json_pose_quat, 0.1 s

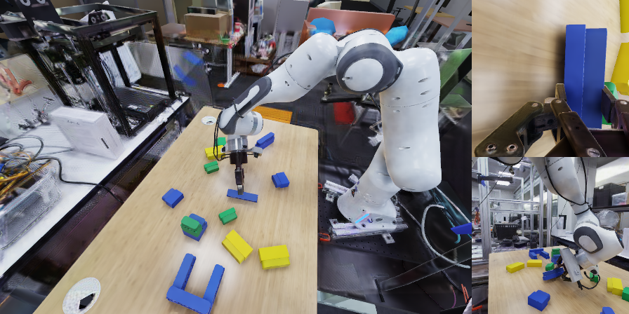R 484 44 32, -24 75 -62, 2 64 77, 38. Camera 452 489 696, 10 -69 -72, -98 -18 4
{"arm": {"position": [0.484, 0.044, 0.032], "rotation": [0.111, 0.044, -0.898, -0.424], "gripper": 0.038}}

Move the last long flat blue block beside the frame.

{"arm": {"position": [0.484, 0.043, 0.031], "rotation": [0.109, 0.041, -0.900, -0.419], "gripper": 0.053}}
